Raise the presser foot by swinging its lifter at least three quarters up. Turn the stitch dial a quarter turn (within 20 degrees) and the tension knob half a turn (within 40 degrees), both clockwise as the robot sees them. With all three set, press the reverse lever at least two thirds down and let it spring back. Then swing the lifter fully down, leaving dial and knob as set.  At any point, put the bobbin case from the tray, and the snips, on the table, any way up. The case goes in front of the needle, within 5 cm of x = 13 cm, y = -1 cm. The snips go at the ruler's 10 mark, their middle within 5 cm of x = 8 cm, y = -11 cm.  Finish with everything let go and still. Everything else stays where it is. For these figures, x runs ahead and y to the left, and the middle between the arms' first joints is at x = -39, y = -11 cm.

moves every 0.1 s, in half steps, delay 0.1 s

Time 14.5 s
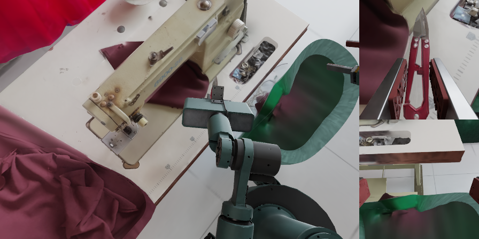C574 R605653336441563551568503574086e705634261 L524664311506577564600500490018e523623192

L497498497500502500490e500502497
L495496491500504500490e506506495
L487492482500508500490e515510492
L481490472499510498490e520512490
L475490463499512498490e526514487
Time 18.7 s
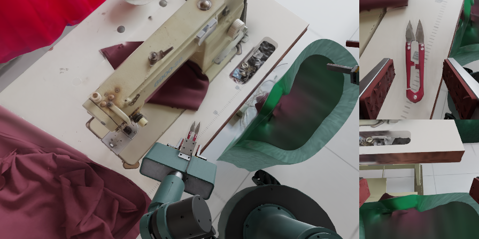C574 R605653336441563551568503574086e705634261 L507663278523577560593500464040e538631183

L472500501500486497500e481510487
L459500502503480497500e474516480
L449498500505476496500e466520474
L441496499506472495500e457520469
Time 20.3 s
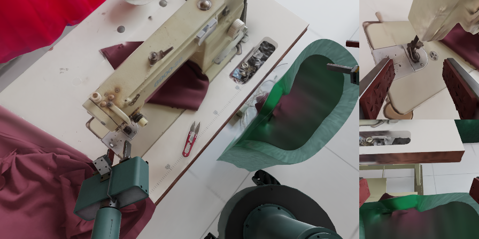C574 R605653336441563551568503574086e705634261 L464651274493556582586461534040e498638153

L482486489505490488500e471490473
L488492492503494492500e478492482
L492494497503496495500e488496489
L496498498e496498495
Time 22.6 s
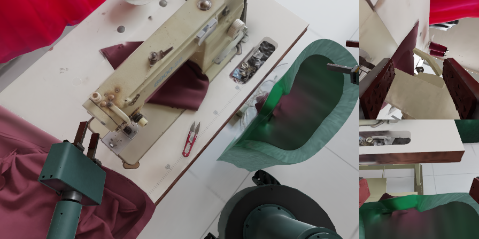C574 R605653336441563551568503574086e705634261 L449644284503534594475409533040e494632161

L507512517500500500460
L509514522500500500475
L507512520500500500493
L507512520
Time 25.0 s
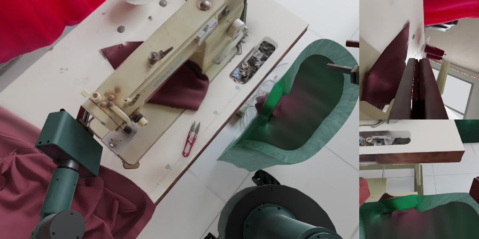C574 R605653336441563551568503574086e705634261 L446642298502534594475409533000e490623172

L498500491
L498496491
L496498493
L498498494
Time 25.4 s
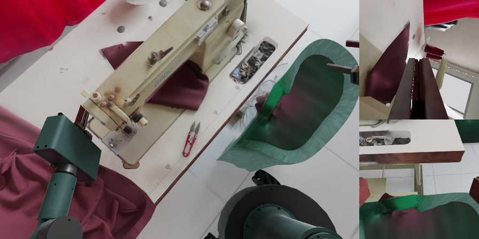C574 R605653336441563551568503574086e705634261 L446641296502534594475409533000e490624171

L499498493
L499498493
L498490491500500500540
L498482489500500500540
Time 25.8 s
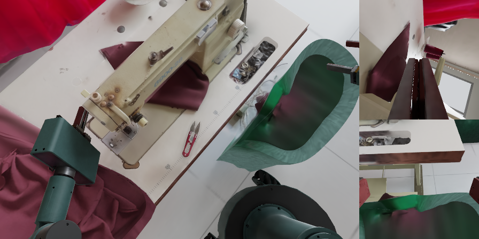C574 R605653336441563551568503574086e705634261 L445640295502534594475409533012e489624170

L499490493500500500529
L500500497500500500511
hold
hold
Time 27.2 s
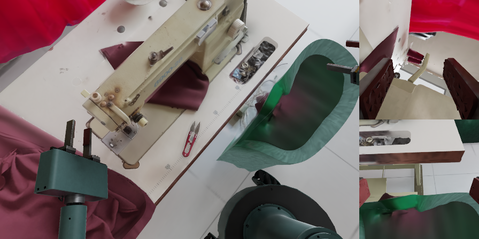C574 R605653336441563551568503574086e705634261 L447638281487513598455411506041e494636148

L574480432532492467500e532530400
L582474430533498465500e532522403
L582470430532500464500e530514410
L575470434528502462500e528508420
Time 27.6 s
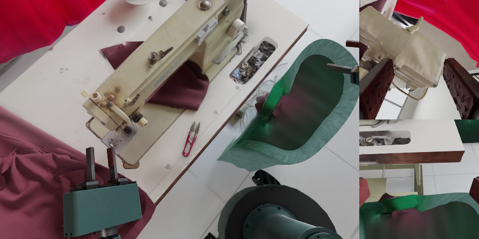C574 R605653336441563551568503574086e705634261 L461632269485494599435425485041e500641130

L565472443525504470500e521502433
L547476456517502474500e516500451
L527486473509502486500e509500471
L512496489505502490500e504500489
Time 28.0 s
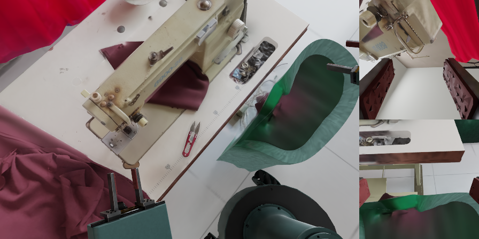C574 R605653336441563551568503574086e705634261 L473626258484482597421444476041e504642117

L505498496
hold
hold
hold
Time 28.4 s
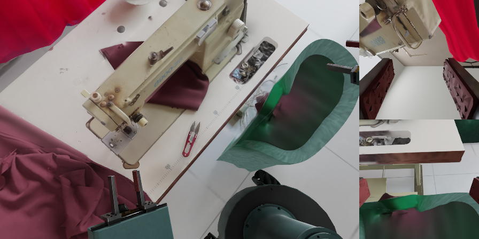C574 R605653336441563551568503574086e705634261 L474625257484481597420445476041e506643117

L501500504503500492500e505504506
L496504514512496474500e524512521
L496508525520490453500e548524543
L496516535528488432500e571528563
L496524544537486414500e589526579
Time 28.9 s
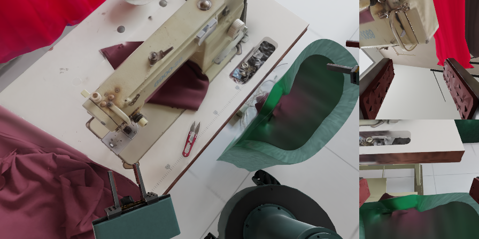C574 R605653336441563551568503574086e705634261 L472627262470475592409480465041e515646126

L503530548540482406500e600518593
L511536552543482404500e606506599
L521540554546482404500e606492602
L529538551543480409500e599480600
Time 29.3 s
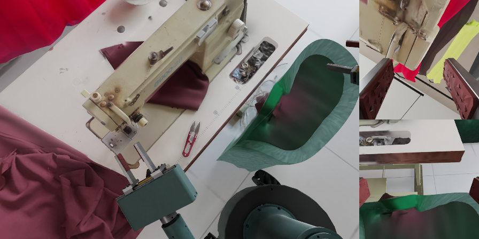C574 R605653336441563551568503574086e705634261 L474635273441480578428557460041e535647145

L538534549538482419500e586472589
L540526542533484431500e569468575
L533518532524486449500e549472556
L522508518515492471500e529482533
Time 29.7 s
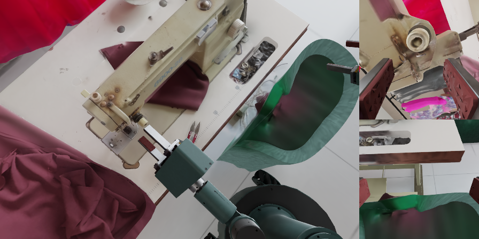C574 R605653336441563551568503574086e705634261 L482642282425497567473592473041e550643160

L508500506505498490500e512492511
hold
hold
hold
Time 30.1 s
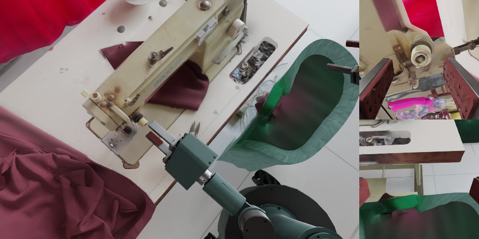C574 R605653336441563551568503574086e705634261 L483642283425499566477594475041e552641164

hold
L494500505
L488502513
L485502516
L483500515
L491500508
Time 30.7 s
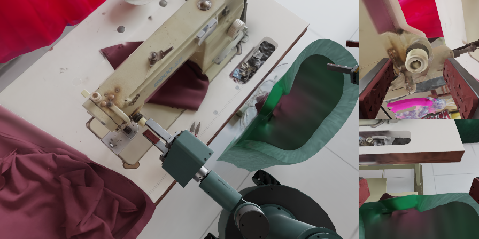C574 R605653336441563551568503574086e705634261 L480643285425500566477594474041e550640166

L492500507
L489500509
L489500509
L497500505500500500468
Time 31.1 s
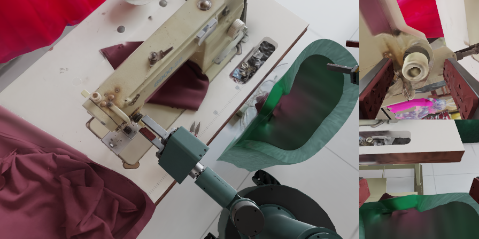C574 R605653336441563551568503574086e705634261 L479644287425500566477594474041e549640168

L500498500500500500468
L500500500500500500482
L500500500500500500489
L499498498500500500488
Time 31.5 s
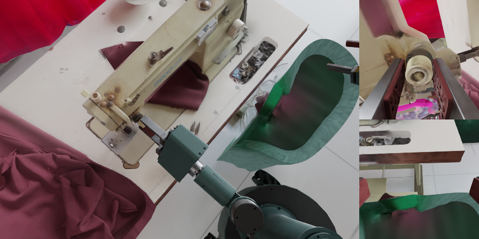C574 R605653336441563551568503574086e705634261 L479643288425499566477594475021e549640168

L500500500500500500488
L500500500467500529490
L500500500432500560490
L500502500426500565490
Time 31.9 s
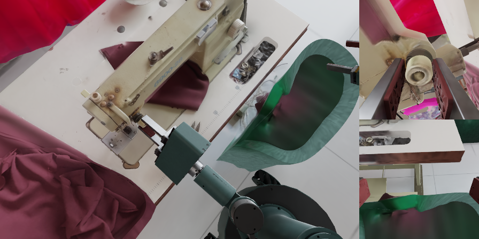C574 R605653336441563551568503574086e705634261 L479643288425499566462582458021e549639168

L500500500426500565490
L499500498426500565490
L499500498428500563490e501500502
L500500500428500563490e501498502
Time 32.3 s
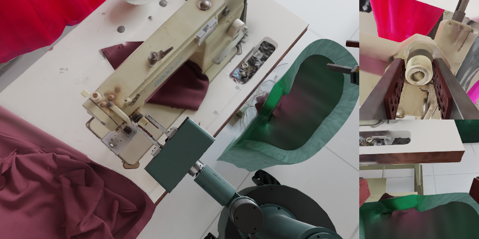C574 R605653336441563551568503574086e705634261 L479643288425500567434508426021e551639169

L500500500426500565490
L500500500426500565490
L500500500428500563490
L499500498428500563490
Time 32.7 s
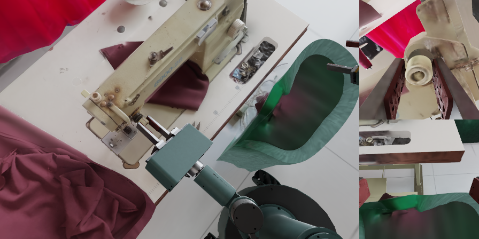C574 R605653336441563551568503574086e705634261 L479644288425500567449435443021e553638169

L500500500426500565490
L500500500426500565490
L500500500426500565490
L500500500426500565490
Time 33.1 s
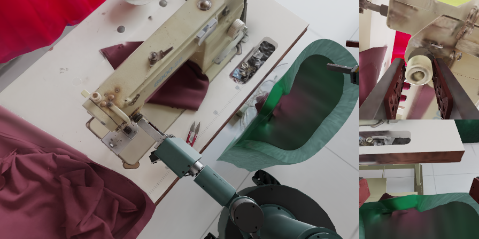C574 R605653336441563551568503574086e705634261 L479644288425500566495400494021e557636171

L500500500428500563490
L502500499461500534521
L502500499494500505521
L500500500500500500512
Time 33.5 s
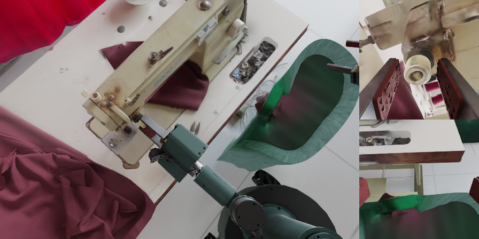C574 R605653336441563551568503574086e705634261 L479643288425500566523406526041e561634172

hold
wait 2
L505500496
L509500492
L509502492
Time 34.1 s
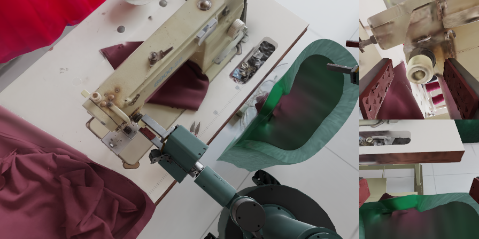C574 R605653336441563551568503574086e705634261 L479644287425501566522406526041e561634172

L508500493
Re500500500 L505500496e495506491
L505500496
L505498496
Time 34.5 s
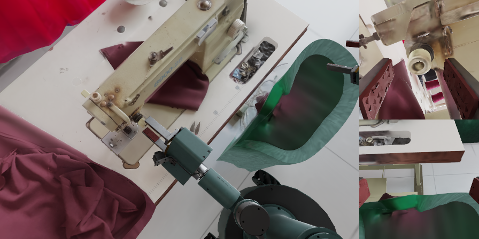C574 R605653336441563551568503574086e705634261 L481644286425501566522406526041e562635170

L506498495
L506500495
L506500495
L505498496
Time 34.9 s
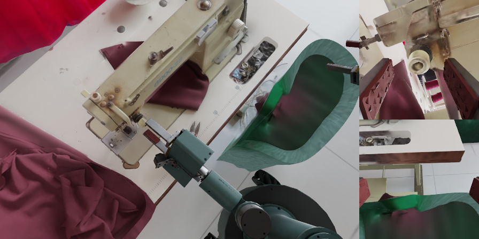C574 R605653336441563551568503574086e705634261 L482643285425501566522406526041e563635169

L506492492
L508484488
L505492493
hold
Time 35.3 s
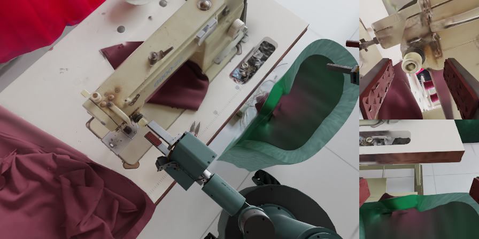C574 R605653336441563551568503574086e705634261 L483641283425500566523406526041e566634168

hold
hold
L493496495501502504500e493506492
L480484483505506514500e480520475
L465470467504514526500e462536454
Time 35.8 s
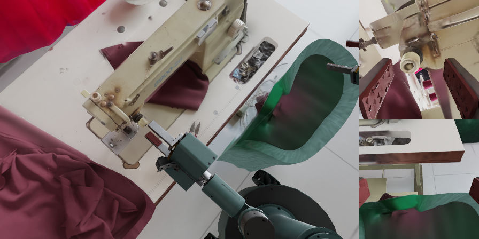C574 R605653336441563551568503574086e705634261 L482640281427496568527407524041e563637164

L456460453501520537500e445546431
L454456445497526542500e429548419
L457454442489530545500e415542410
L460460439480530544500e407534406
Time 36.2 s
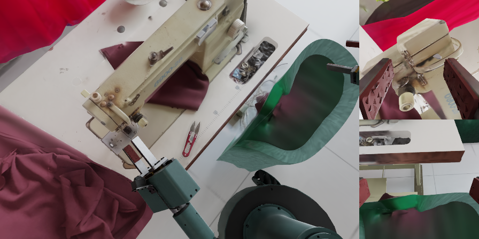C574 R605653336441563551568503574086e705634261 L473632272442480579553417518041e552644151

L463466440476526540500e404522409
L464474441472520535500e408510416
L467478447476516527500e414502427
L467482454476508527500e429496440
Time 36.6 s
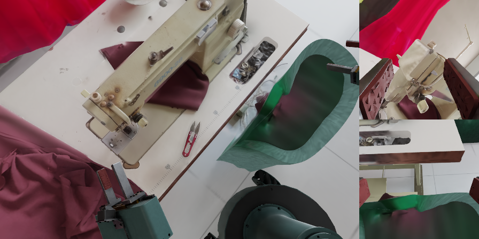C574 R605653336441563551568503574086e705634261 L465624258465483592578440519041e533649133

L480490475485504513500e461496468
L493496492494500505500e485498489
hold
hold
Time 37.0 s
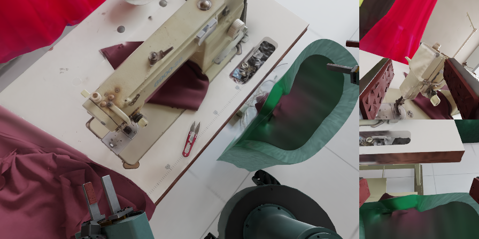C574 R605653336441563551568503574086e705634261 L461622254466487593581446522041e525648126

hold
hold
L495506507499502496500e490498504
L481524527495504483500e473498521
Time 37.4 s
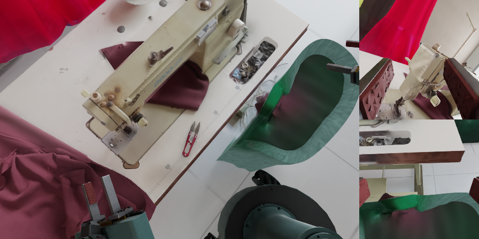C574 R605653336441563551568503574086e705634261 L461622254467487593581446521041e524648128

L464542553492508467500e457494545
L452550572490510453500e440488569
L445550583490510437500e428478582
L443542587487510431500e422466593
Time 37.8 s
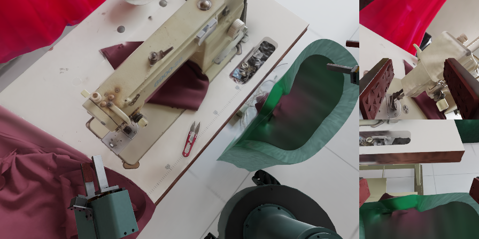C574 R605653336441563551568503574086e705634261 L452635269473506596557421521041e512645140

L451526586488508428500e419454595
L461506580489506424500e422442593
L473488572489506427500e428434588
L486472560490506434500e437432577
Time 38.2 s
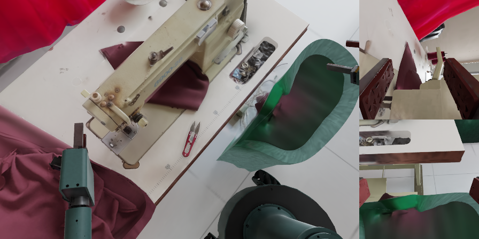C574 R605653336441563551568503574086e705634261 L444639284486525596512405527041e498636157

L496464546491506444500e451438562
L502464533493504458500e465448545
L503474519497502476500e480470526
L499490508499500493500e492488509
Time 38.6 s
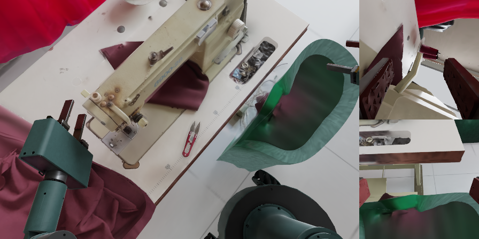C574 R605653336441563551568503574086e705634261 L444632294502533594476409533041e488624169

hold
hold
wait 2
R490504501e497504508
R460510503507496499500e483516529
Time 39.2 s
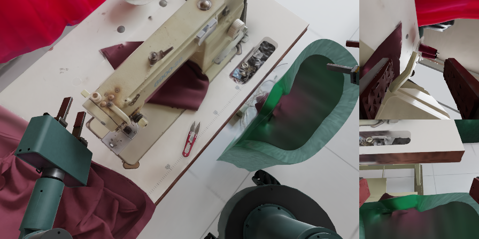C574 R604653336441563551567503574086e703635263 L444632294502534594475409533041e488623170

R425516505516492497500e464528553
R395514508524490494500e445534580
R373504513537488494500e431534601
R363492517549486495500e421526613
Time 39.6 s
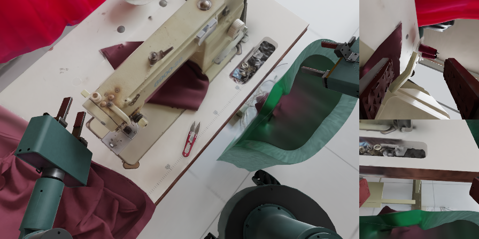C574 R587656337440557556563490577086e696639274 L444632294502534594475409533041e488623170

R363478517557486498500e416514617
R369464517564484500500e415500615
R383458518568482501500e419486608
R401456518565484504500e429478598
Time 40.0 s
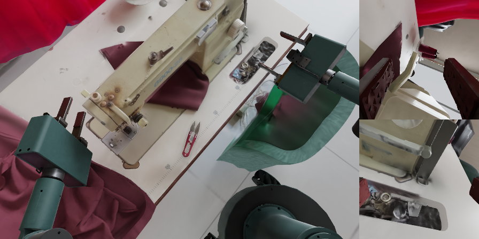C574 R555650341432525569553452570086e677641300 L444632294502534594475409533041e488623170

R421460513556486504500e440474580
R444468509544488501500e458476558
R470482505525492502500e478484533
R490494504508496501500e493494514
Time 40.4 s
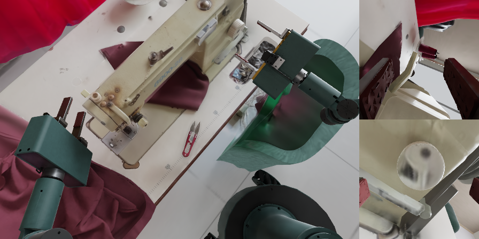C574 R542644343426501567549433555086e667637314 L444632294502534594475409533041e488623170

hold
hold
hold
hold
R490498506500500500481
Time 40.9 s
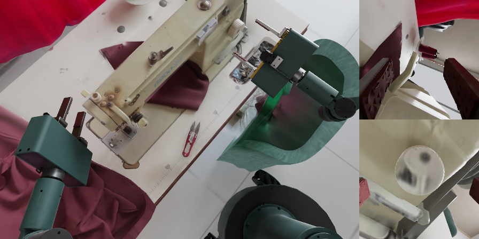C574 R542644344425501567549432555086e666637315 L444632294502534594475409533041e488623170

R481498514500500500481
R480500517500500500493
R482500516
R488498511
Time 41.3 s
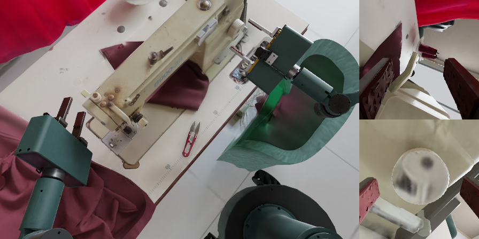C574 R538644347425501566548431555069e663636316 L444632294502534594475409533041e488623170

R488498508
R485500510
R486500512
R494498505
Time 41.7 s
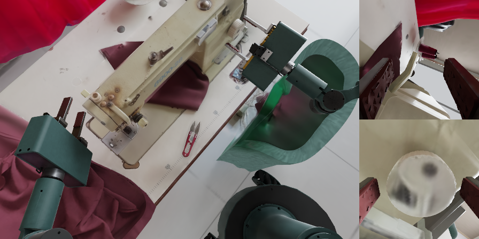C574 R535644349425501566548431555069e661636317 L444632294502534594475409533041e488623170

R498500501500500500472
R500500500500500500472
R500500500500500500486
R500500500500500500487
